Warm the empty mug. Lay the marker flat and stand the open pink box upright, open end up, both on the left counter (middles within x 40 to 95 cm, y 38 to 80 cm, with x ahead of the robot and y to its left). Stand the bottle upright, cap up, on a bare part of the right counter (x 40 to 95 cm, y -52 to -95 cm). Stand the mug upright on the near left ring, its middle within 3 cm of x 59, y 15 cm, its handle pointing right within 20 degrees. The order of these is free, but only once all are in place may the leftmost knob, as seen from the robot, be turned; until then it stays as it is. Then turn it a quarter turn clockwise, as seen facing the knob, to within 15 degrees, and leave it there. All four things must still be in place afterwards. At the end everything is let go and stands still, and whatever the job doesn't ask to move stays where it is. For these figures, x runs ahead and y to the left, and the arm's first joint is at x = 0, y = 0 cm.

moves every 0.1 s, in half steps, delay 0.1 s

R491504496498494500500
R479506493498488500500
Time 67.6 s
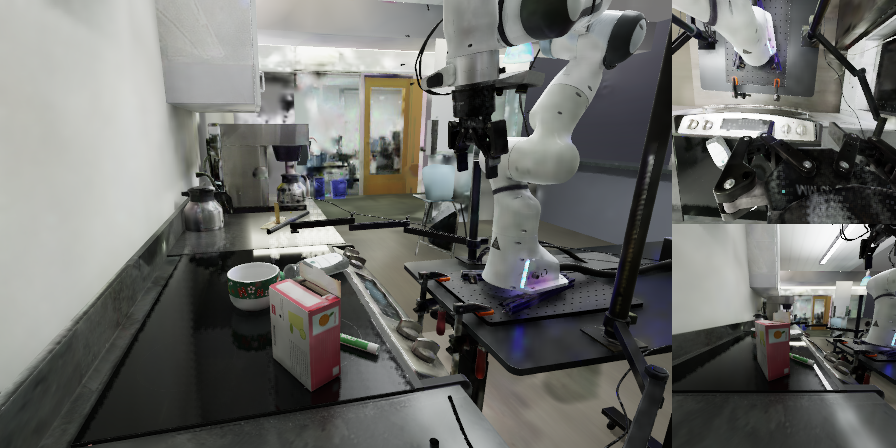C514 R571524428517598508525504403089e655444493

R449516482494468501500
R422524474491452502500
R391532463489434502500
R373536455489424502500
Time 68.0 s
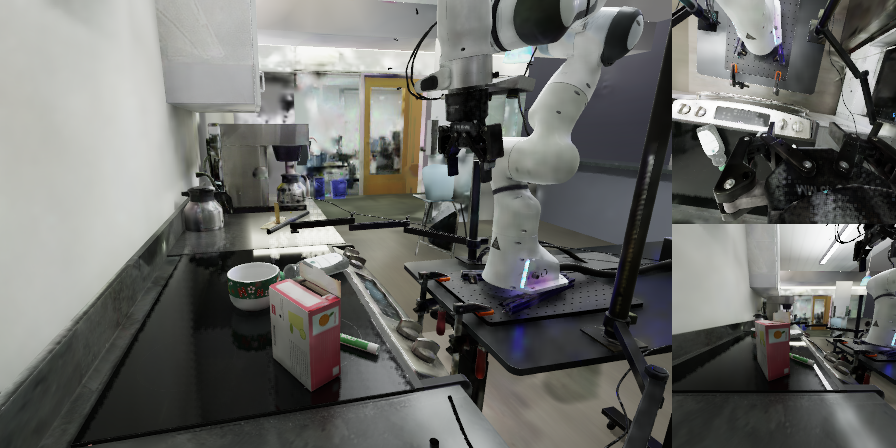C514 R565527426515599507539501408089e651442491

R362538447489418502500
R357540444488414499500
R355540441488412499500
R353540443487412501500
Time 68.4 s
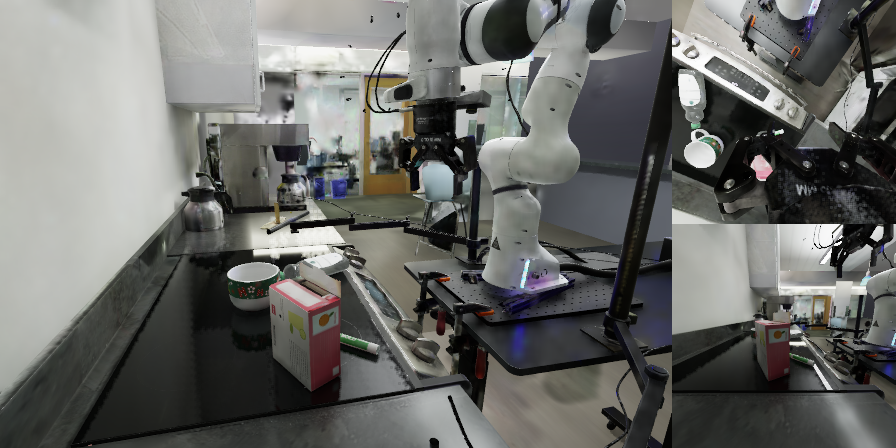C514 R547533420510599505572496431089e635438485

R353540443487412501500
R353540443487412503500
R355542443487412503500
R353544443487412503500
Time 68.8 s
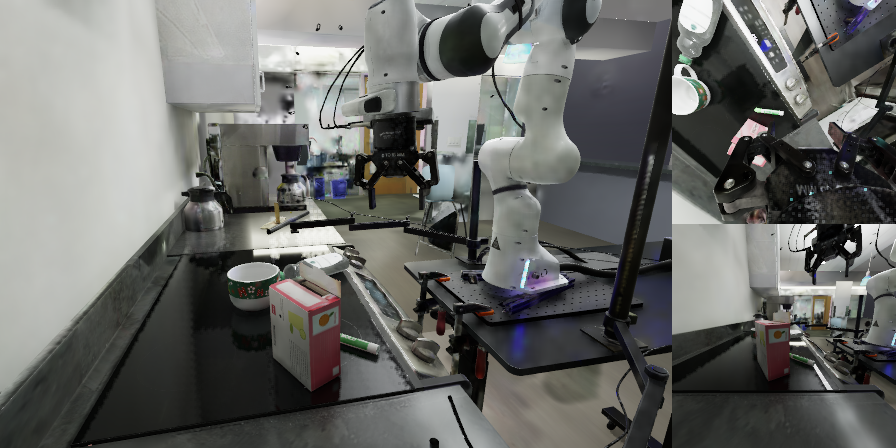C514 R527539413508600502595493469089e617437478

R353548443489412504500
R353550443488410506500
R353554443487410505500
R353556445487412505500
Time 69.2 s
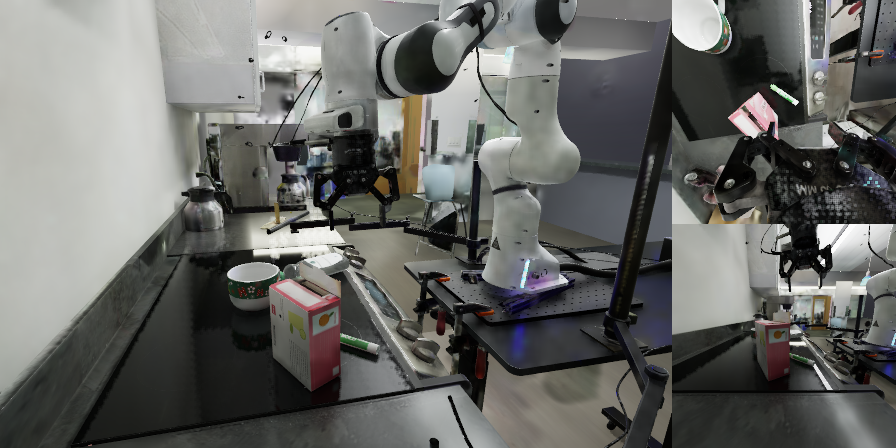C514 R509547406507600498599494513089e600441470

R359554450487418505500
R367550452487426503500
R395536458489442504500
R420524464491458502500
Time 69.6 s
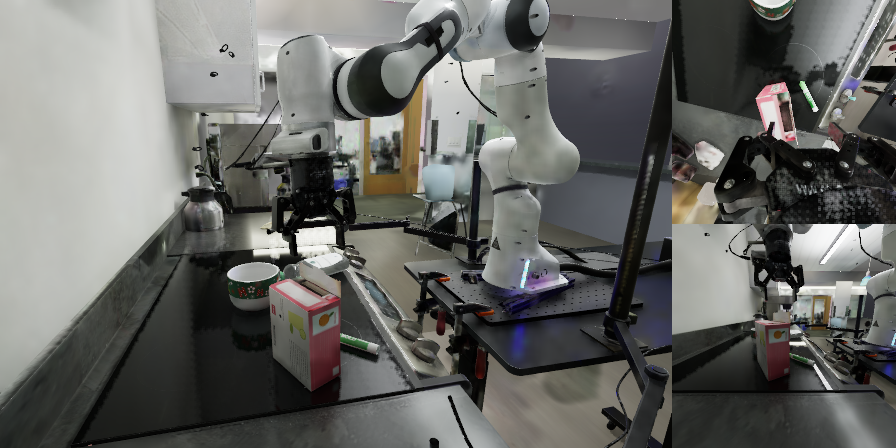C514 R492556401507600495586497551089e584448464

R449508472493474503500
R469496481496484501500
R482488488496492501500
R489486493498494502500
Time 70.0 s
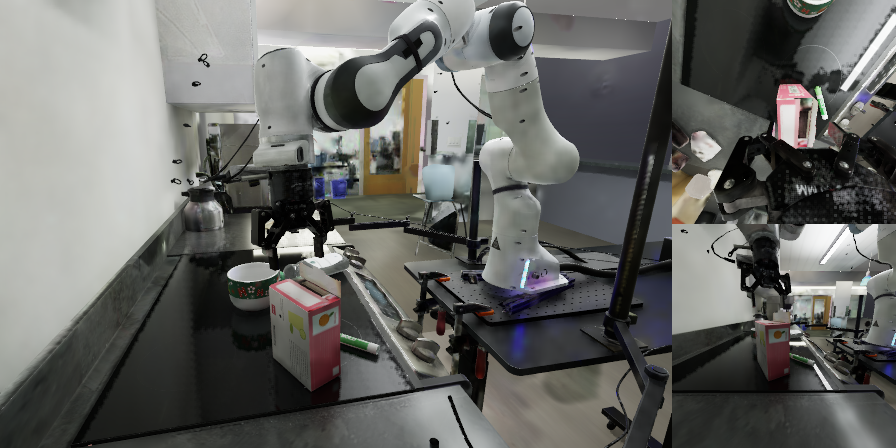C514 R485560398507600493578499562089e577454461

R493488496
R493490496
R494492499
R496494499
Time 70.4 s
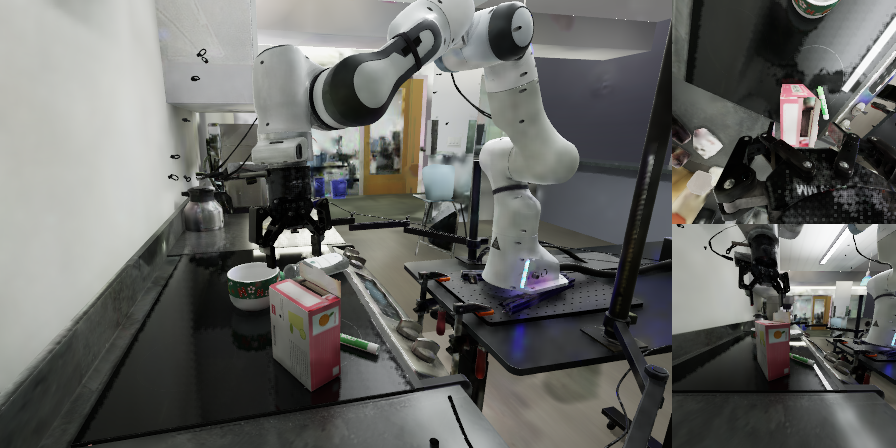C514 R484558397506599492577501563089e577454461

hold
hold
hold
hold
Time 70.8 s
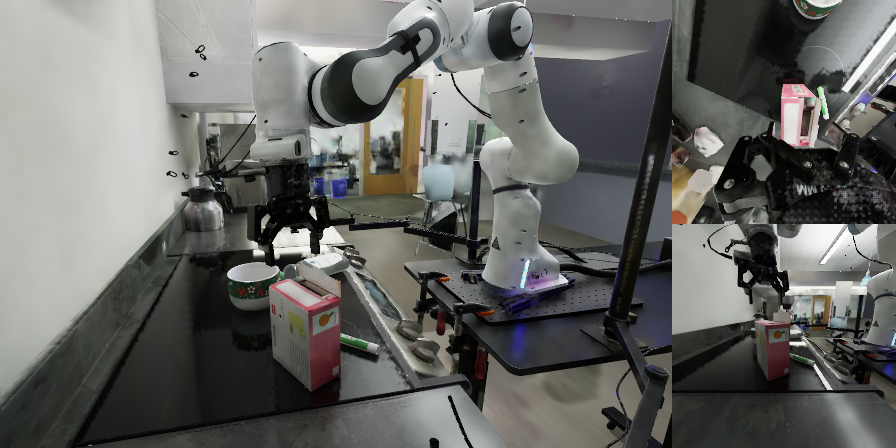C514 R483558397506599492577500564089e577454461

hold
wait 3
R502512498
R506526493
R506558493
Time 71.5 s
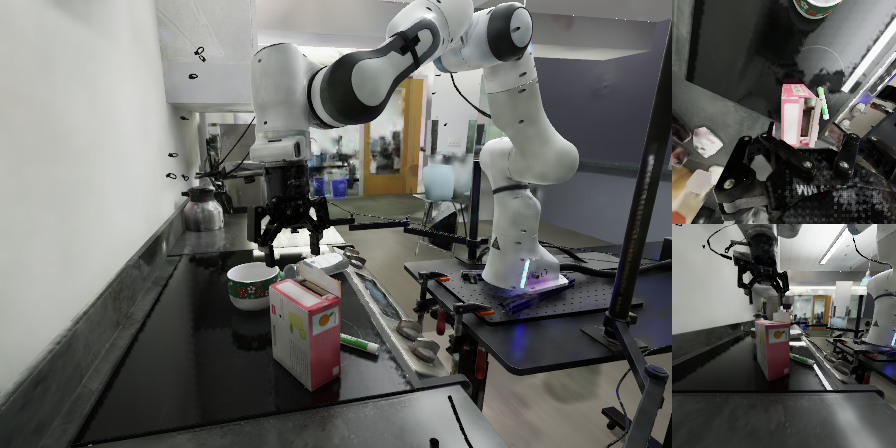C514 R483558397507599492577500564089e576454461

R504586493
R501598494
R501598496
R500576498
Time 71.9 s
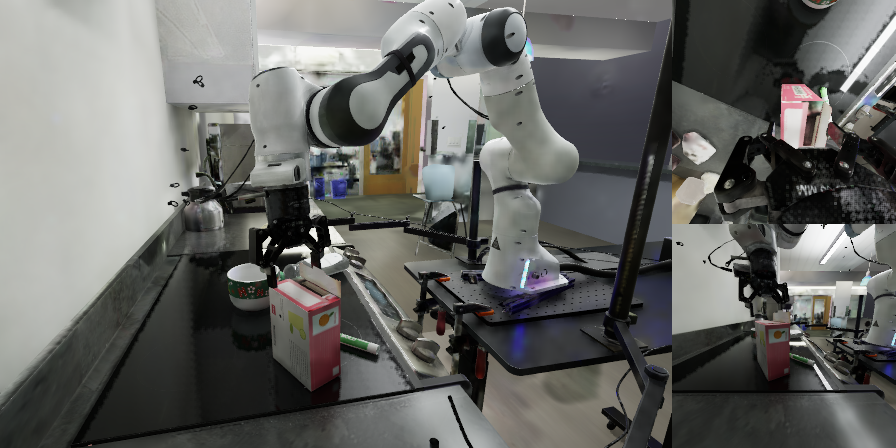C514 R484569396508599493577498564089e573457460

R500554498
R500528498
R502510500
R502502500499500506460
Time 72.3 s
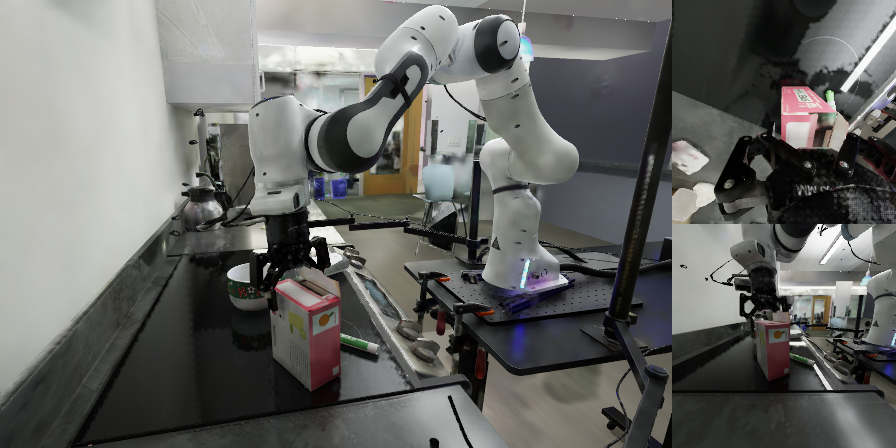C514 R484577396509599493577498564089e570461458

R502502500499500506460
R502502500499500506460
R502502500499500506460
R504502501499500504460
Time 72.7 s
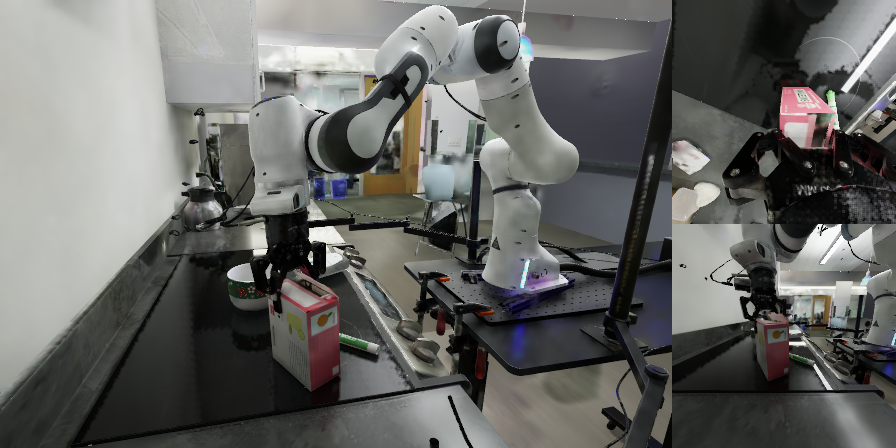C514 R483577395508599493577499564065e570460458

R508502502500500502460
R508502502500500502460
R508502502500500500460
R508490502
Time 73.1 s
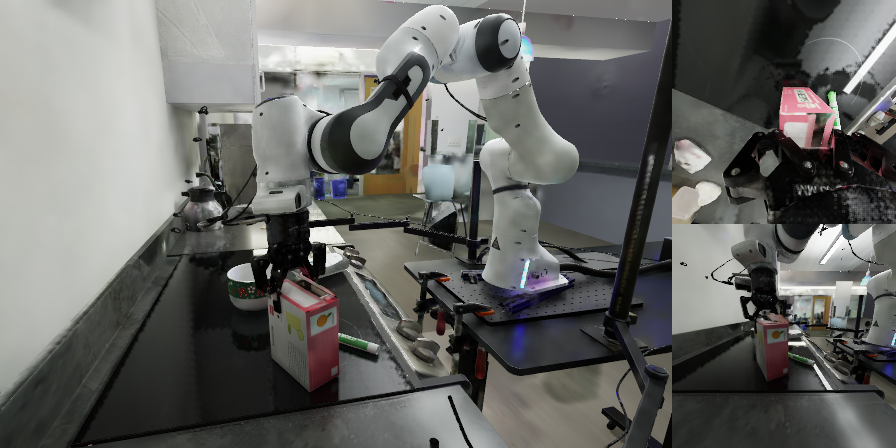C514 R483577396506599492577500564064e570460458

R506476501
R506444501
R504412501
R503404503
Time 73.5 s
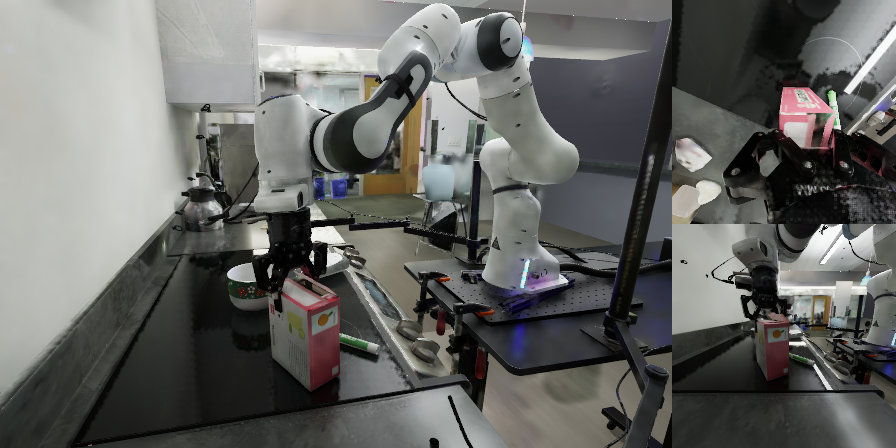C514 R484576395506600492576501565064e571459459

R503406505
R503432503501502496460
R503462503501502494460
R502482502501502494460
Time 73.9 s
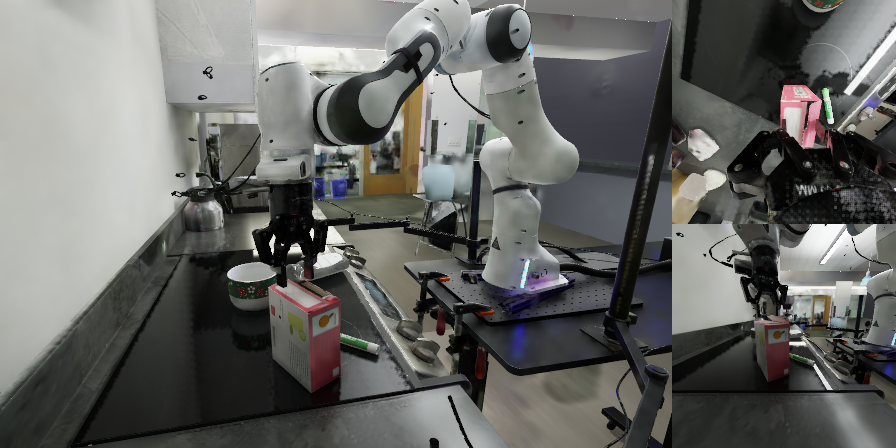C514 R484565395504600492576502565049e575455460

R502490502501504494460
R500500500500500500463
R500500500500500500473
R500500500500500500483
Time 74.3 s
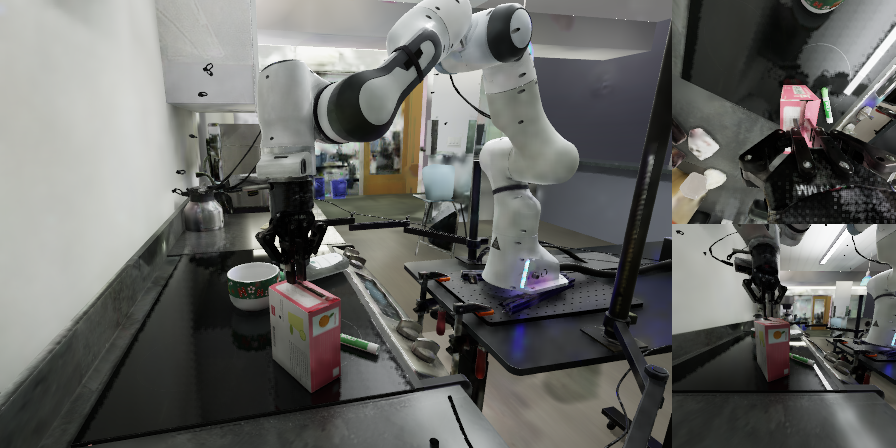C514 R484564396504600492576502565012e576455461

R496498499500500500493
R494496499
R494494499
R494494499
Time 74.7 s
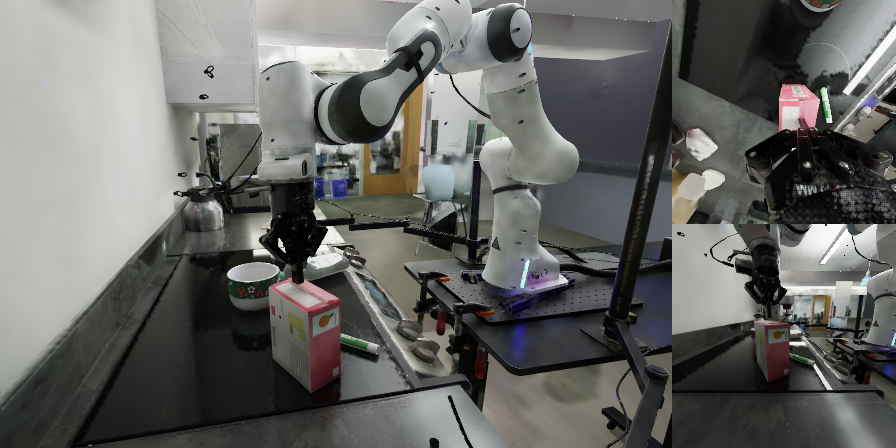C514 R485565396505600492576501565000e576455461

R497486493500502500540
R499478487498502500540
R502470484498502498540
R504466482499504496540
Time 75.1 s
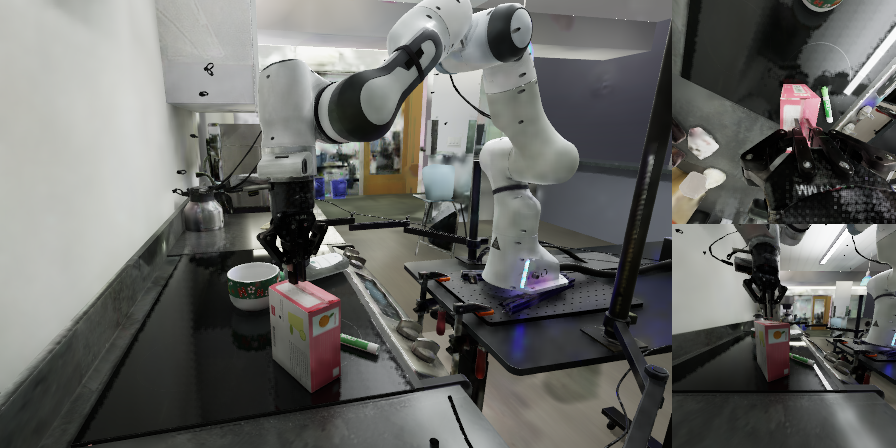C514 R484564395504600492576502565018e576455460

R505472487501504494540
R506480493501504494540
R505488497501504494540
R506494499501504494538
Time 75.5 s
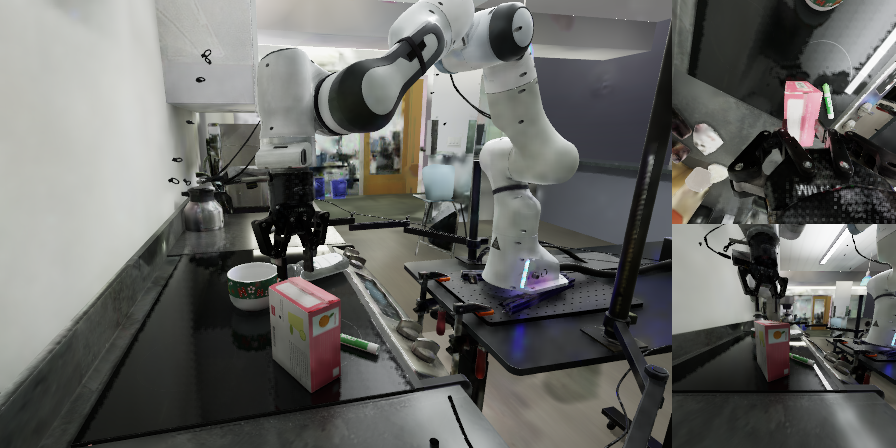C514 R484560393504600491576503565055e576454460

R506496501501502494529
R506496501501502494519
R504496499501502496510
hold
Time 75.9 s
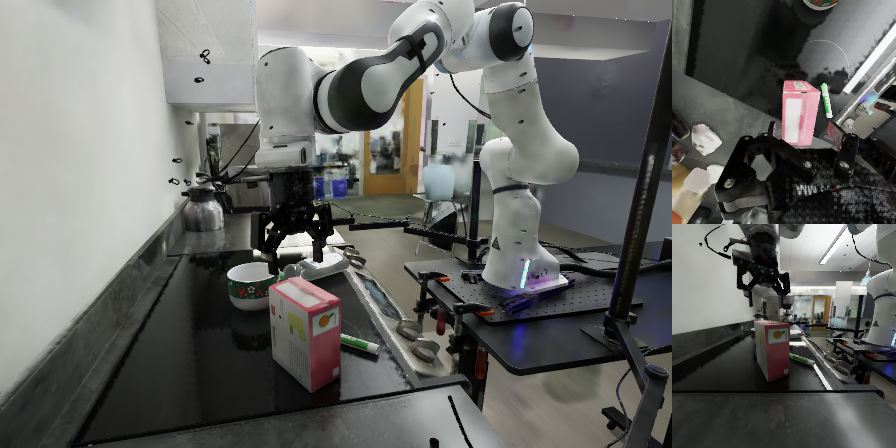C514 R485560393505600492576501565088e576454460

R500512498
R501526496
R499556496
R499584496
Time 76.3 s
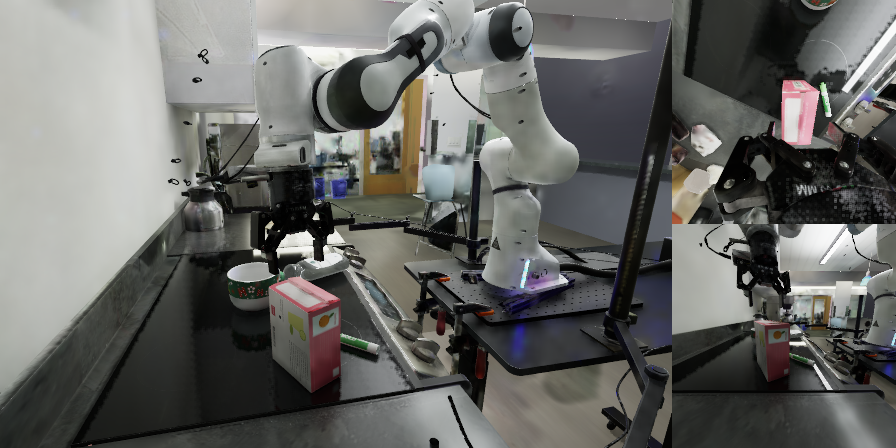C514 R485560393506600492577500564089e576455460

R497594495
R495594495
R495576497
R495556497
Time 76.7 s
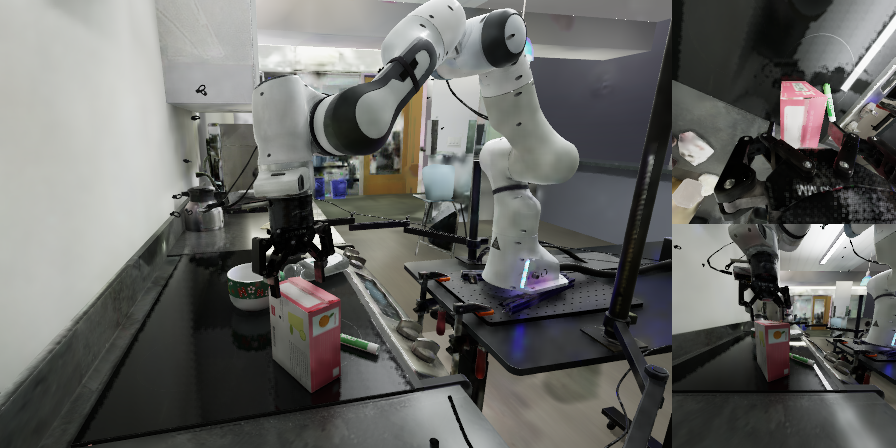C514 R486571393508599493577498564089e572458459

R495534497499498506500
R496518499499498506500
R496512499499498506460
R496510499499498506460
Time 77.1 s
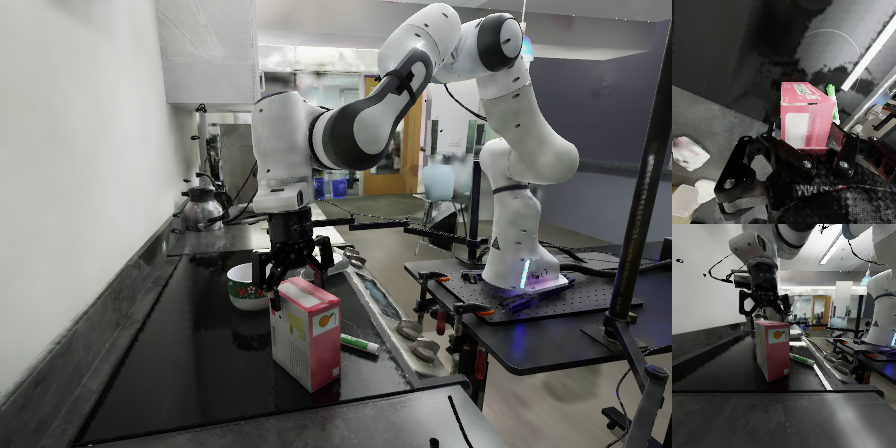C514 R486576393509599493577498564087e571460458

R496510499499498506460
R496510499499498506460
R498510500499498506460
R502512502499498504460
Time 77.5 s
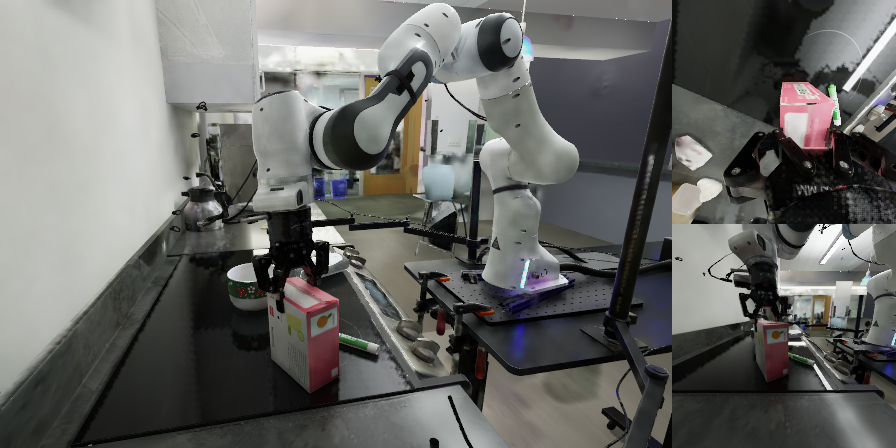C514 R485575393508599492577499564063e571460458

R502512502499498504460
R502512502499498504460
R502498502
R502486502
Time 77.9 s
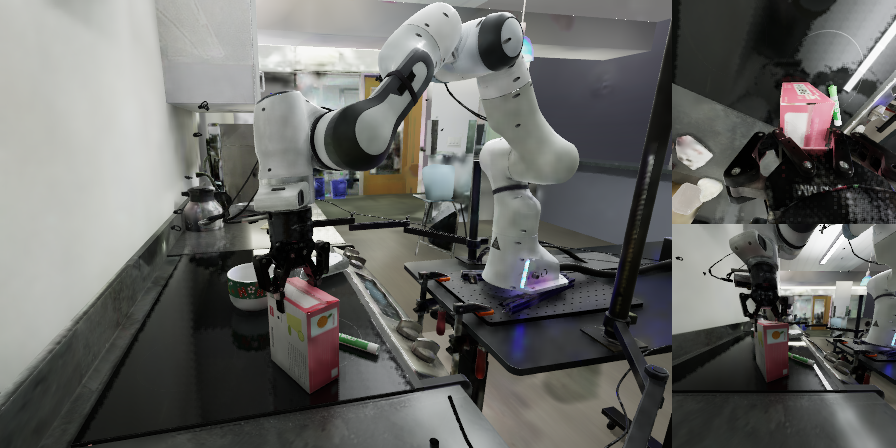C514 R485576393507599492577500564063e571459458

R502454502
R502422502
R502410502
R505412505
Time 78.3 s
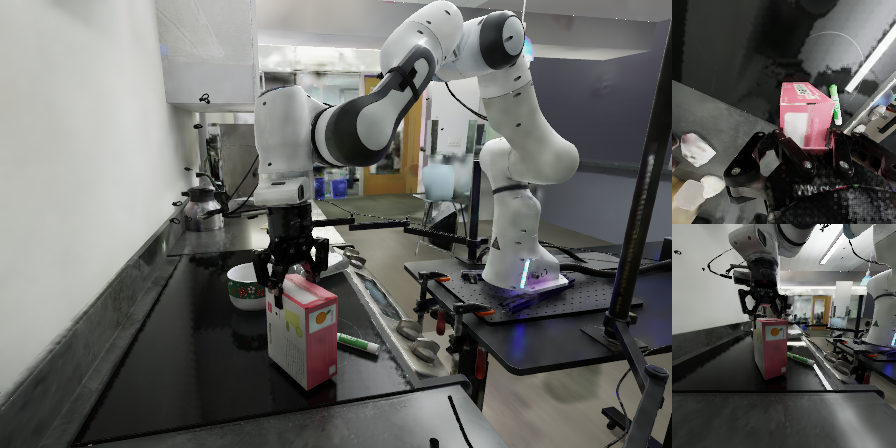C514 R484572392505599491577502564063e572458459

R509434506
R508460508
R508478508
R507486508503500495490
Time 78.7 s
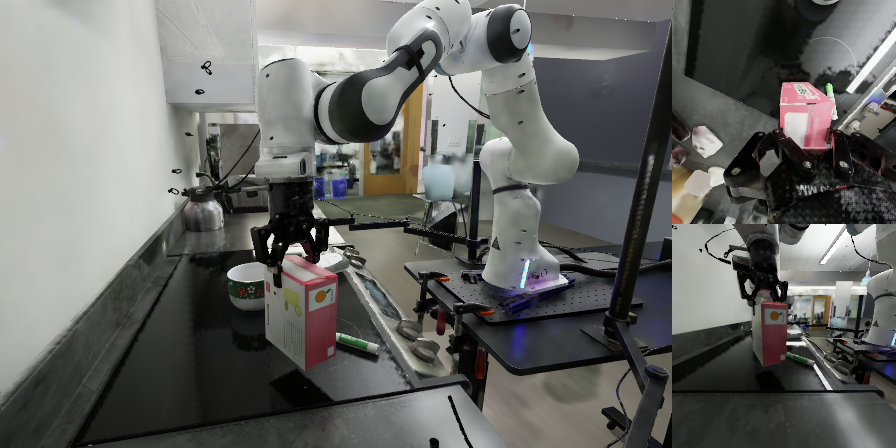C514 R484564392504599491577503564063e575455460

R507488506503500495490
R505488505
R501486504
R500488502
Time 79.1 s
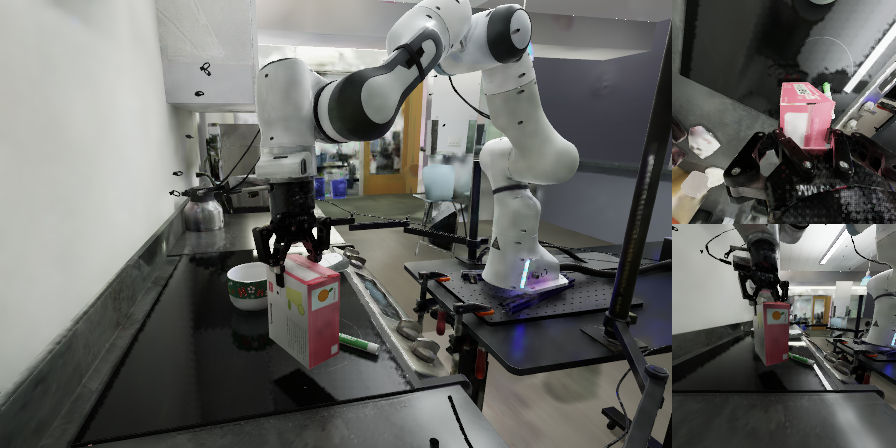C514 R485564393506600492577501564063e575455460

R498492502
R500496500
hold
hold
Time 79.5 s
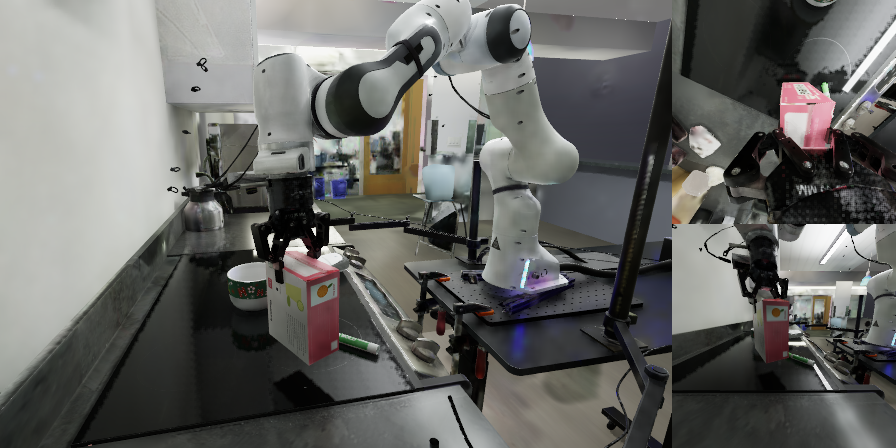C514 R485562393506599492577500564063e575455460

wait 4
R499502487
R496502472500504500490
R489500430500510500490
R482502389500514500490
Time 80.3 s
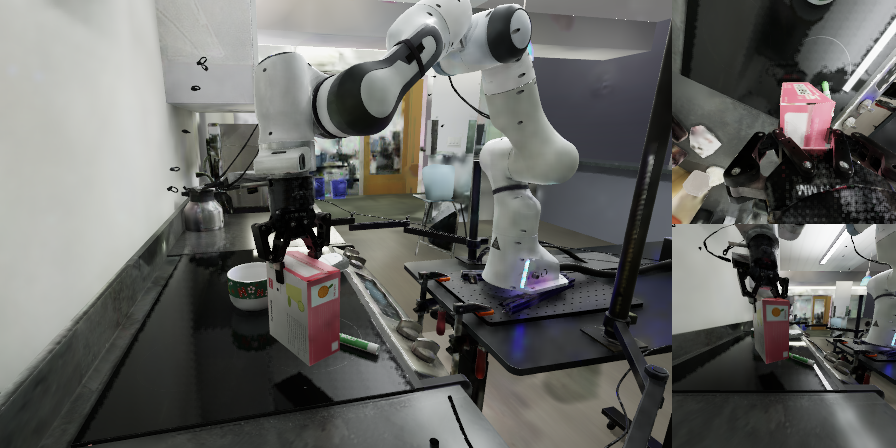C514 R485562391506599492578500563063e575456459

R473506346500518500490
R467514318500520500490
R461520309500522500490
R455526308500522500490
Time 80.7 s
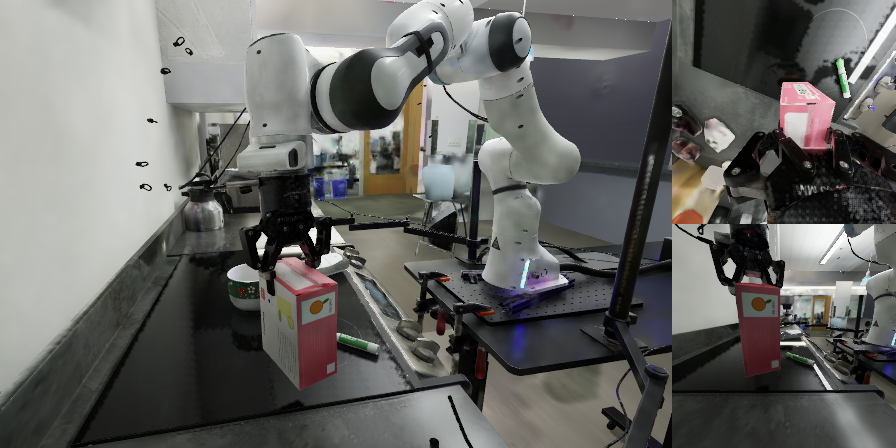C514 R485559372505600492583501556063e571463452

R455552336500520500490
R455574363500516500490
R459594409500510502490
R466604443500506502490
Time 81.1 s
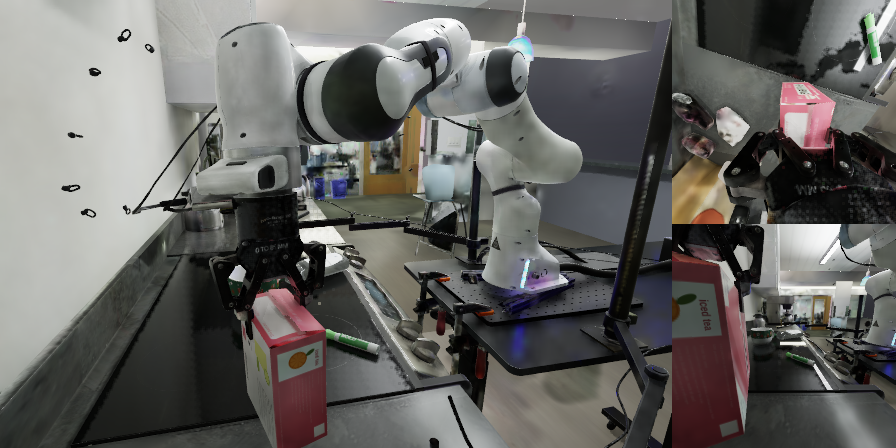C514 R482564350505599491588500548063e565480439

R474586470
R480562479
R484532482
R486514480499498506490
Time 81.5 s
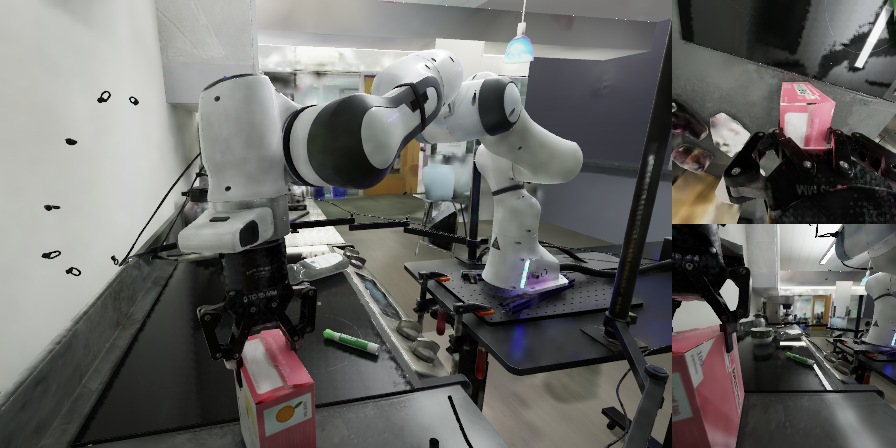C514 R480576347507599492589498545063e562492435

R490508481499498506490
R492510482
R495512485
R497516485
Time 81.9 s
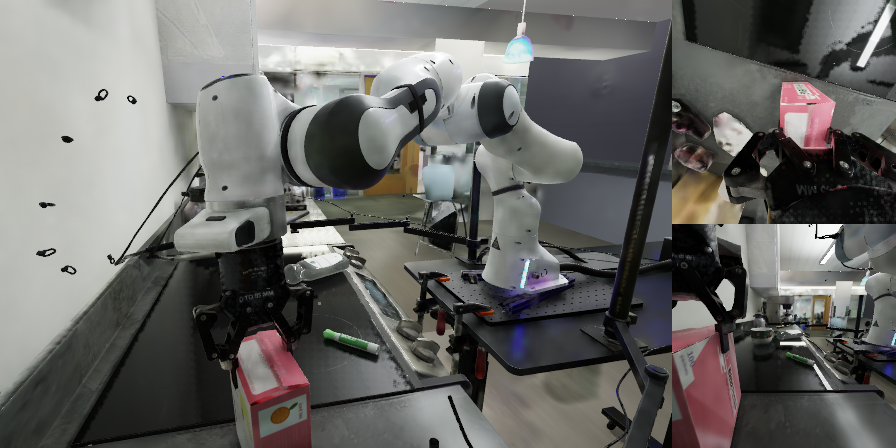C514 R479575346506599491589499545063e562493434

R497514487
R496512491
R495506495
R497504497
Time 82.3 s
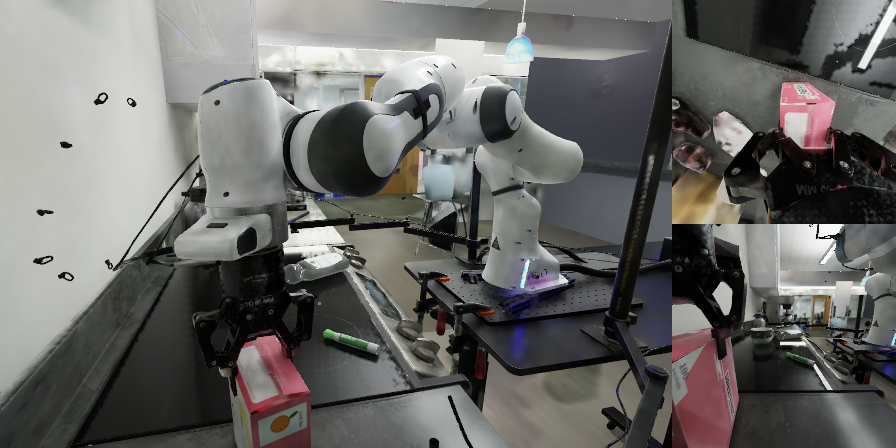C514 R479577345505600492589500546063e562495433

R498504498
R498504500
R498504500
R500504500
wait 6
R502502498498500500526
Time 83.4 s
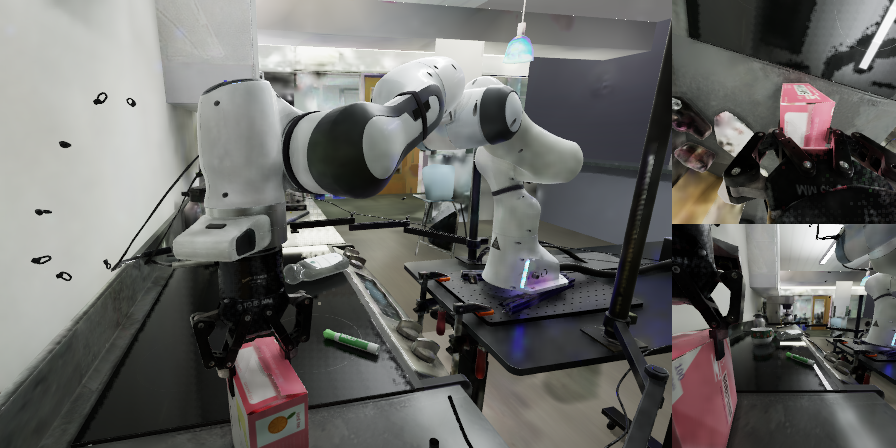C514 R478577345504600491589500546063e562495433

R502500498498500500526
R502498498498500500526
R505494503500500498519
R507474506501500496509
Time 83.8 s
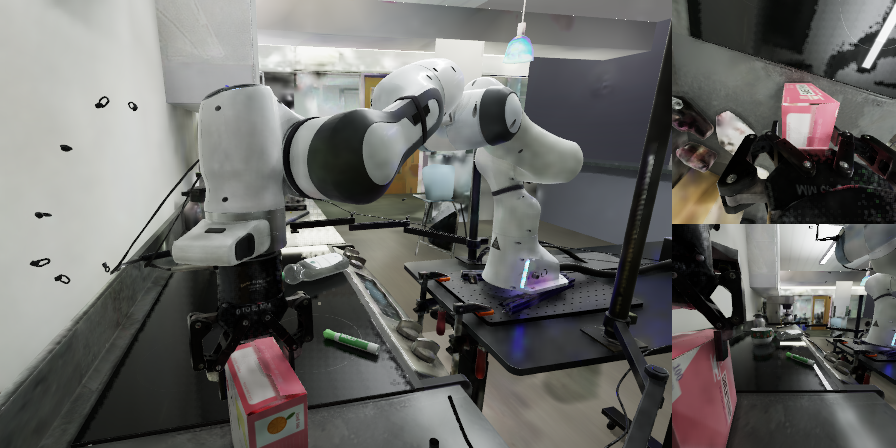C514 R478578344503599490589502546084e562496433

R507456506
R507414506
R508376508
R520354523503496495500
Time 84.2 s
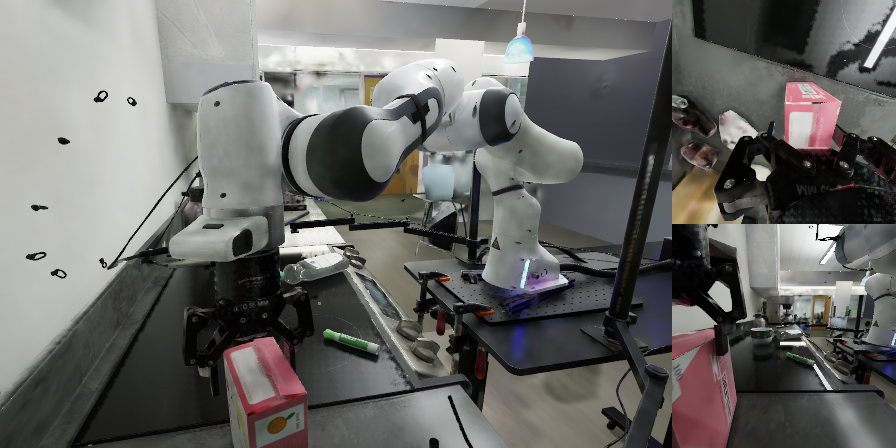C514 R476576343502599489589503546089e562495433

R529348535503494495500
R547380566505488495500
R550422571508488493500
R569452604510482492500
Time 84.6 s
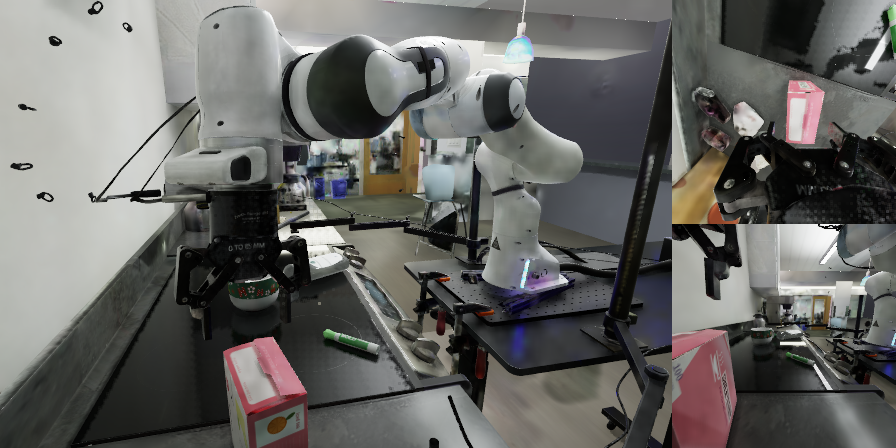C514 R476558345500599489587505548089e564488435

R585480634509476496500
R601496664509468498500
R618520686511464498460
R648562709518460494460
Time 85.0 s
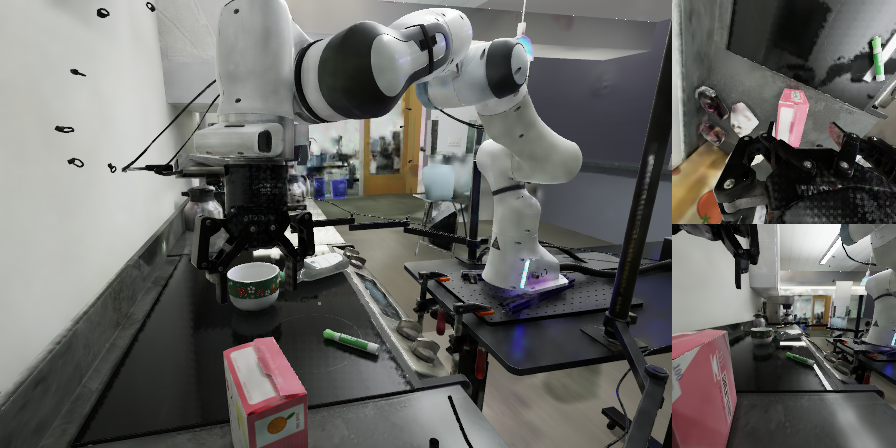C514 R476551356497599487581510558087e568472444

R675630717525460487461
R689684716528460484472
R691706711526460483482
R678694702523460487492
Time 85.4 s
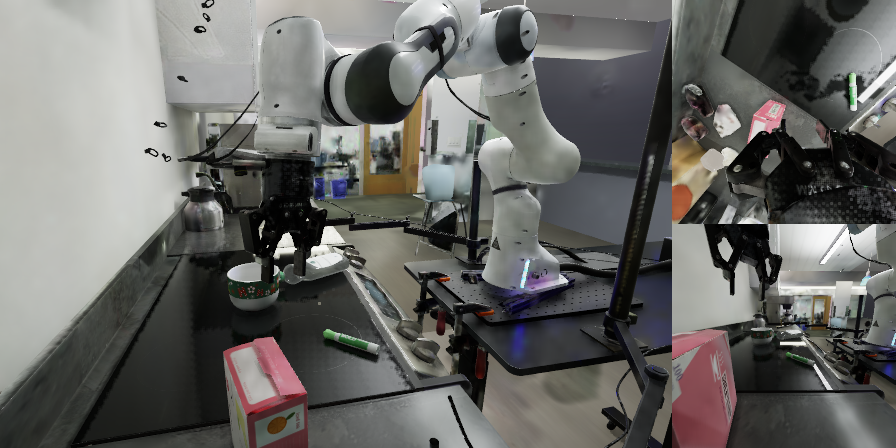C514 R485559377496599490569510572051e576457456

R647646676517464496500
R608590649512466503500
R576538609507474506500
R556508580505480505500
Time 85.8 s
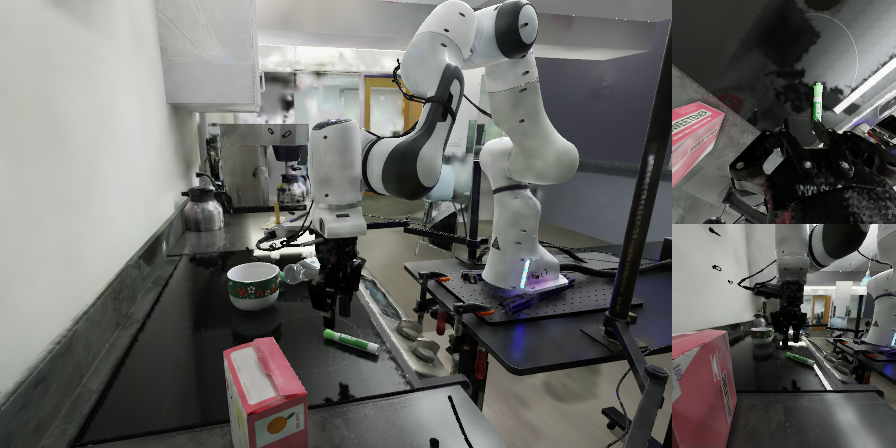C514 R503587400501600497555501583046e578453461

R538486549503488503500
R526476530503492503500
R518474518504494501500
R515474514
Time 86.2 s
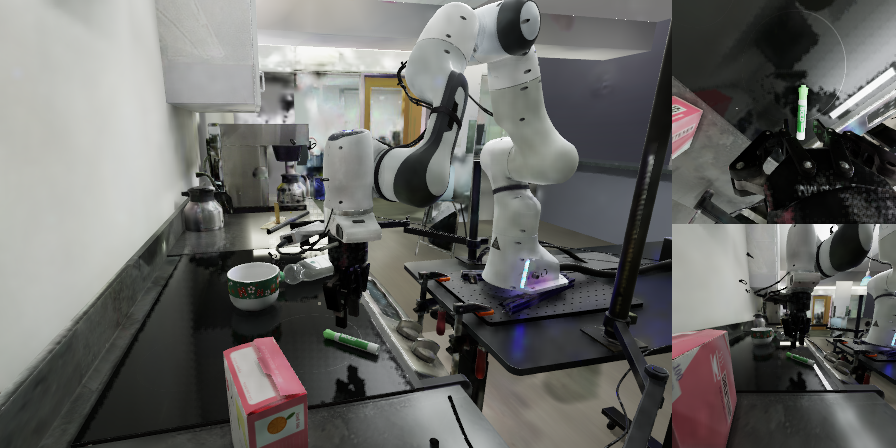C514 R507590407500600498551502586046e581451463

R513476513
R515478514
R513480513
R511484513
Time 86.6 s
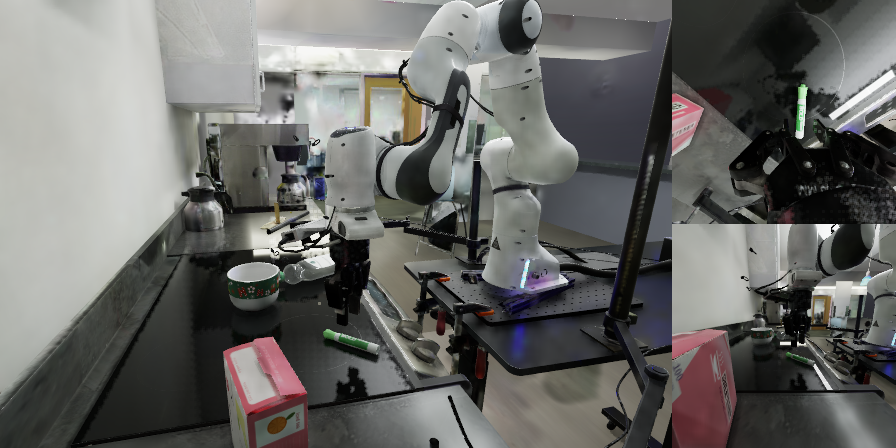C514 R508589407499600498549502587046e582450463

R510490510
R505496505
hold
hold
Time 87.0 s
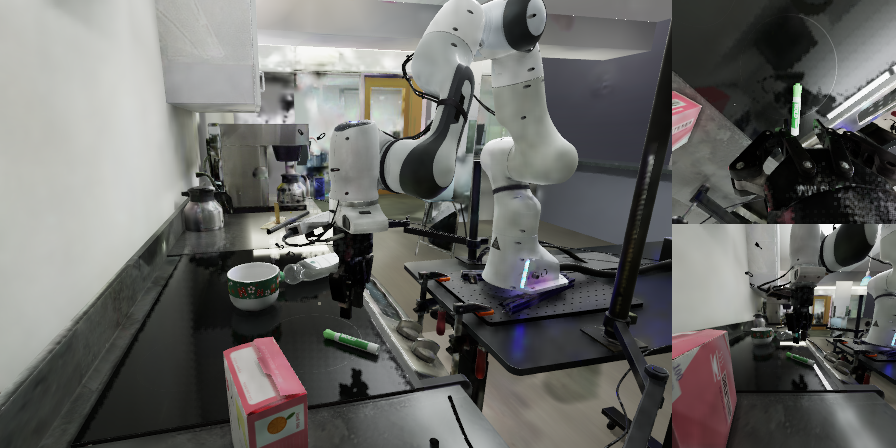C514 R509586409500600499549501587046e584448464

R498504498
R497504497
R497504497
R497504497
R497504497
R497504497
R497504497
R497504495
R497516497
R495526497
R493558494
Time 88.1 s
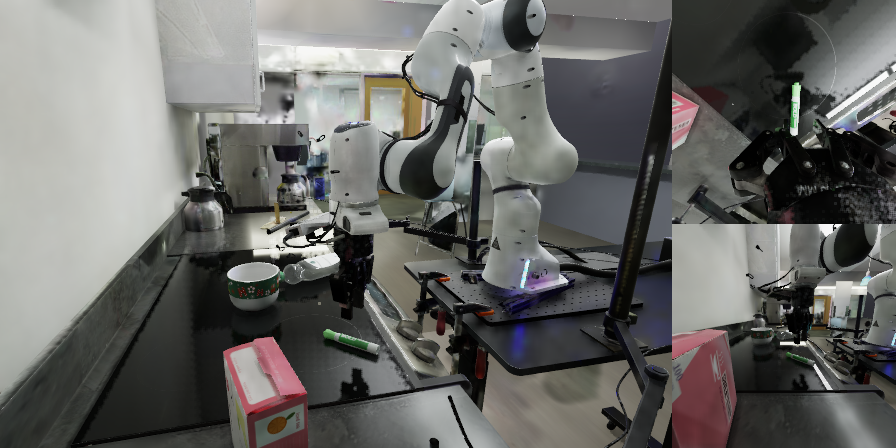C514 R510587409500600500549500587046e583449464

R489584493
R485590493
R485588493
R483568492
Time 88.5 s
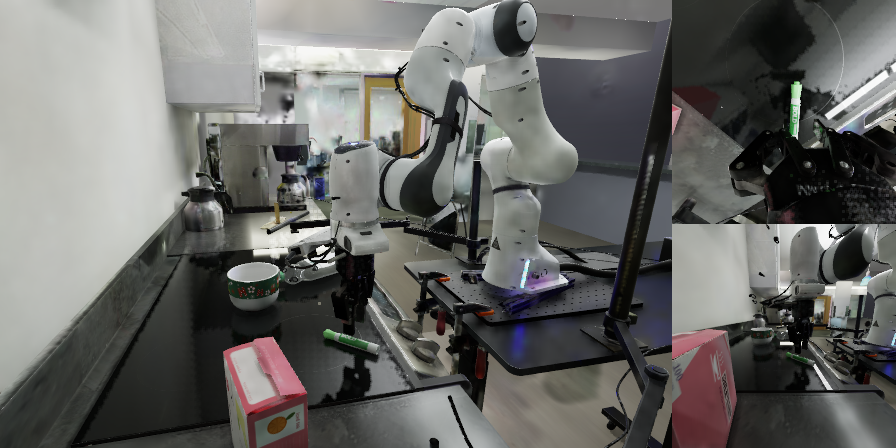C514 R511597410502600501548499587046e578452463

R482550490497502505500
R482526488499502506500
R484512488499502506500
R484502488499500506460
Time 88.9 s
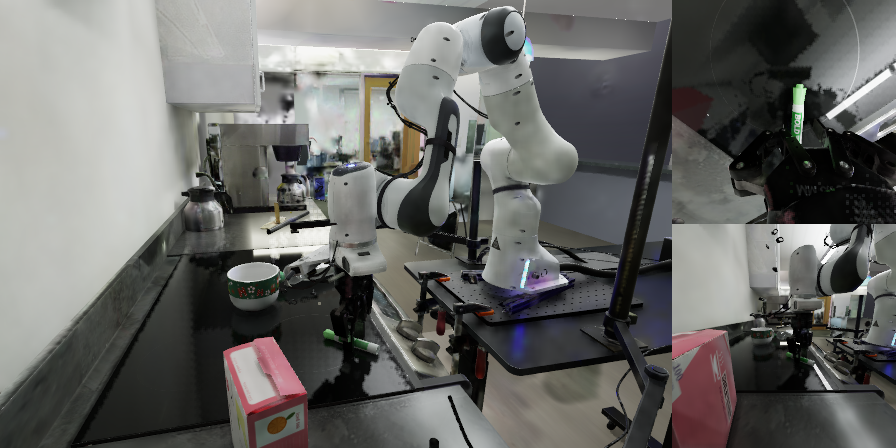C514 R510605410502600500549499587046e573456461

R486502491499500506460
R487502493499500506460
R489504493499500506467
R493504496499500504477
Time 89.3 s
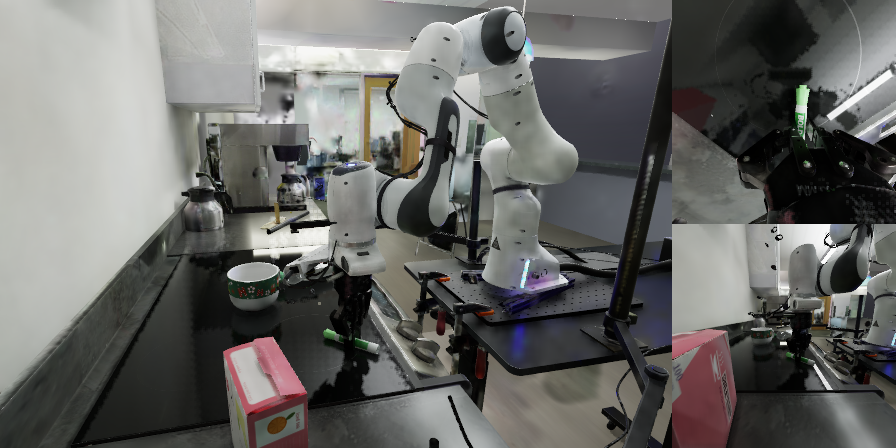C514 R509604409501600500549500587020e573457460

R495504497500500502483
R497504497500500502483
R498504500500500500483
R500492500
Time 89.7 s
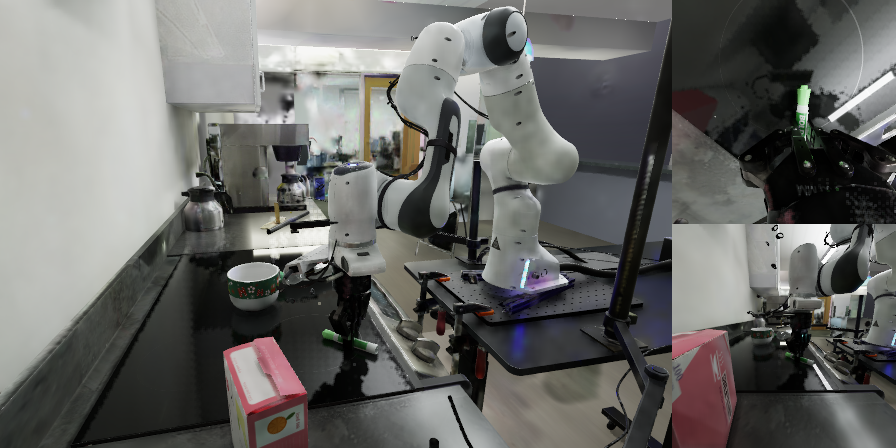C514 R509604408499600500549500587018e574457460

R500478500
R500446500
R502414500
R505406503
R513404507
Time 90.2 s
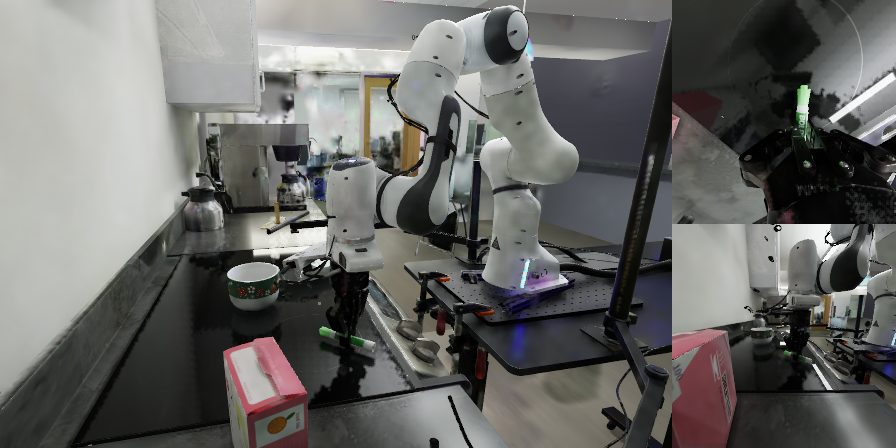C514 R507601407498600499549501587018e575456460

R519426508
R523450509499502494490
R525468510499502494490
R526478512500502492490
